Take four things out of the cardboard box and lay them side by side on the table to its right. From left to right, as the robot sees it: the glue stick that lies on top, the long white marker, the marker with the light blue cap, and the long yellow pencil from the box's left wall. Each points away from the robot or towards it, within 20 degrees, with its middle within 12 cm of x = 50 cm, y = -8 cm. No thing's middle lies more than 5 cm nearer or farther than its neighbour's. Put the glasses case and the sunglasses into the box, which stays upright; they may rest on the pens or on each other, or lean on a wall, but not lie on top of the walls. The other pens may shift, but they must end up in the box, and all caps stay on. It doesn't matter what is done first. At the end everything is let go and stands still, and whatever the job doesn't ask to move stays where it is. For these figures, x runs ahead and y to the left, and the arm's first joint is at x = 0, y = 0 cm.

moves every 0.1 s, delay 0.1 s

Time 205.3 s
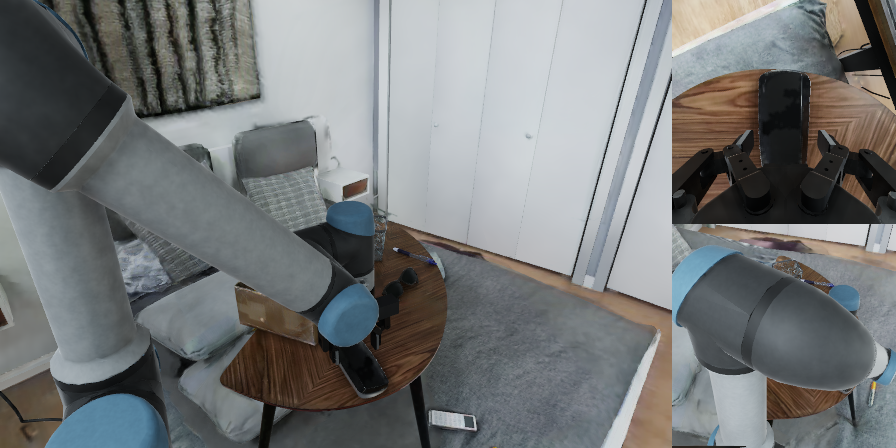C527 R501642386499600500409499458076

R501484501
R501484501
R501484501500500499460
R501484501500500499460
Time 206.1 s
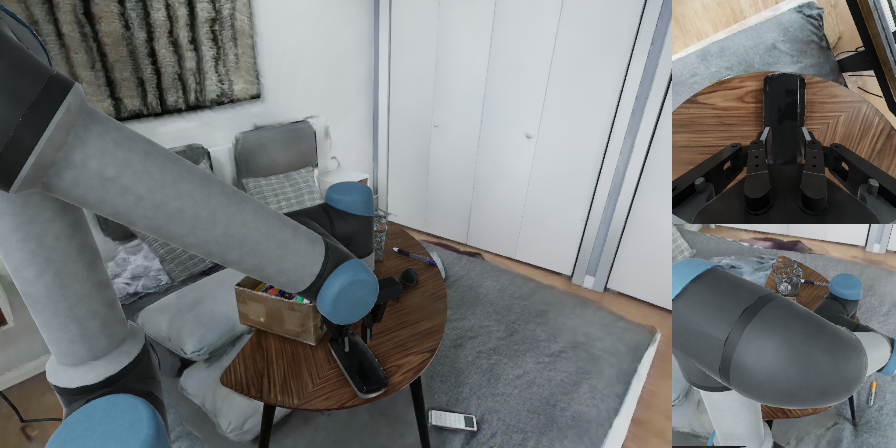C527 R501634385500600500409500459035

R501498501
R501498501
hold
hold
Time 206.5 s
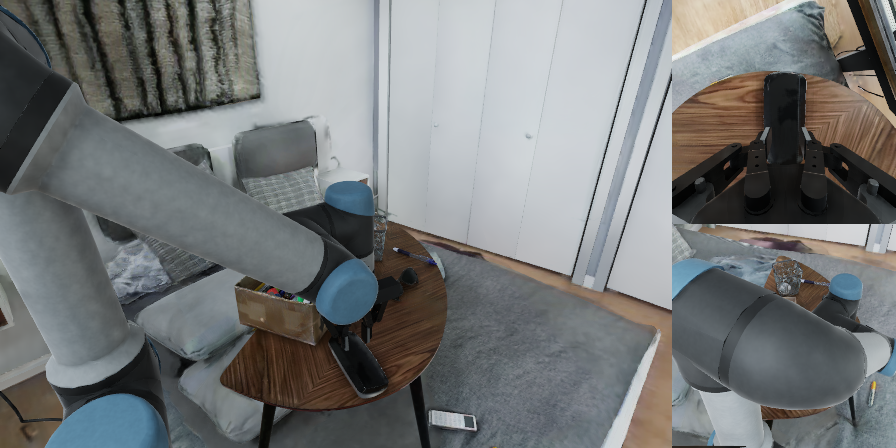C527 R502634386500600500409500459035

hold
R498494511500499501500
R489478539500497502500
R473456573501495505500
R451438596500494507500
R433431598499493508500
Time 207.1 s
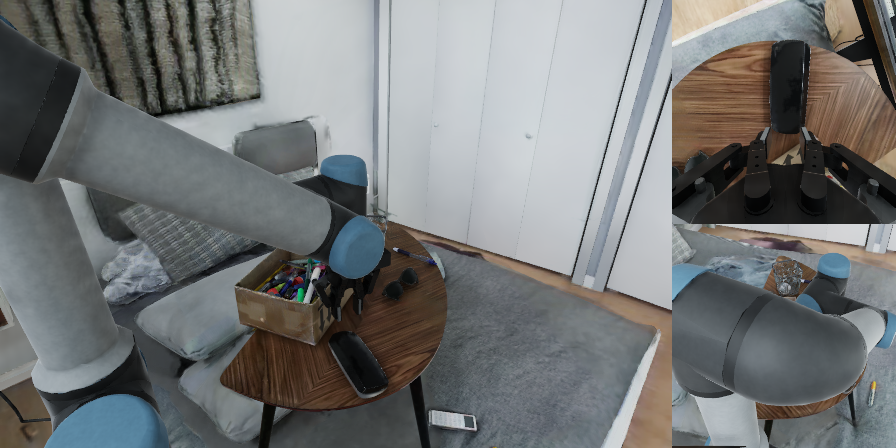C527 R494620407495600501411496454035

R427436582498494507500
R443456553499495505500
R471480523499498502500
R491497506
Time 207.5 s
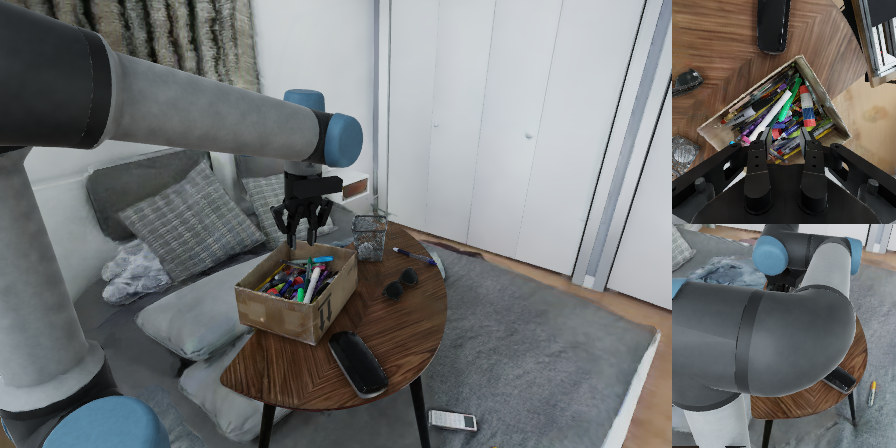C527 R474602429488599499415489449035

R499503500
R498503500
R499502500
R499502500
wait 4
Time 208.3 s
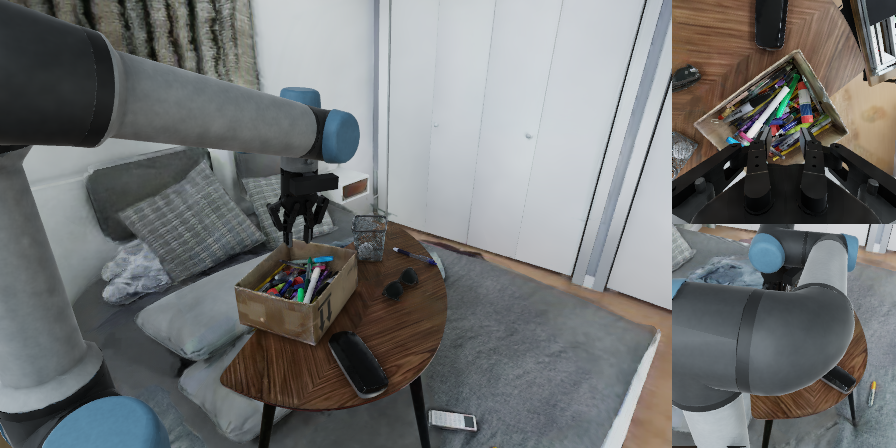C527 R473602429489599498415489449035

R492520499498496505500
R475559494494487515500
R458592487492479524500
R458583484493481522500
R476544490497490512500
